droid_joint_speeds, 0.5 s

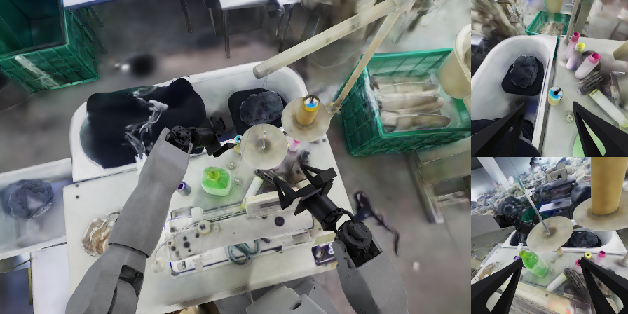R joints 42 9 -7 142 -15 -32 3, 364 -237 337, 93 2 -36, -10 -95 -31, 89. L joints 54 12 -83 -56 27 7 50, 596 -191 161, -14 -74 -66, -98 19 0, 72. Camera 329 -40 1041, 21 -14 -97, -55 -83 0

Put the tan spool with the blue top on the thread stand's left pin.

[0.00, 0.00, 0.00, 0.00, 0.00, 0.00, 0.00, 0.01, -0.02, -0.04, -0.01, 0.04, -0.01, -0.01, -0.02, 0.18]
